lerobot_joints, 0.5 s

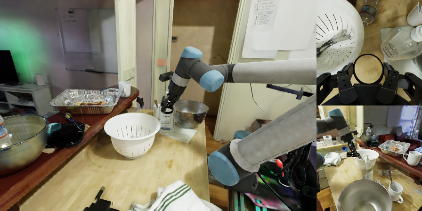R joints -218 -122 133 -123 -88 -13, 360 -101 228, 32 -21 -92, -42 -90 5, 56. Camera 247 613 529, 20 -91 -37, -97 -23 4
{"j1.pos": -218.3, "j2.pos": -122.2, "j3.pos": 133.1, "j4.pos": -123.2, "j5.pos": -87.8, "j6.pos": -13.5, "grip.pos": 66}

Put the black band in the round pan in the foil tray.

{"j1.pos": -210.7, "j2.pos": -103.7, "j3.pos": 113.9, "j4.pos": -121.1, "j5.pos": -91.7, "j6.pos": 0.0, "grip.pos": 19}
